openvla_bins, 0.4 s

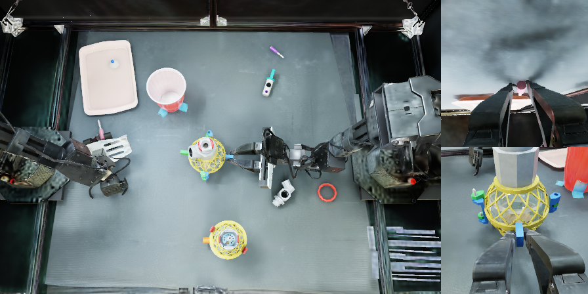R 27 27 914, -96 -2 26, 10 -96 27, 8. L -321 -27 962, -21 -35 91, -94 33 -9, 10. Camera 934, 1 -27 -96

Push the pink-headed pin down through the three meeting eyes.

128 128 128 128 128 128 0 128 124 118 128 128 129 0
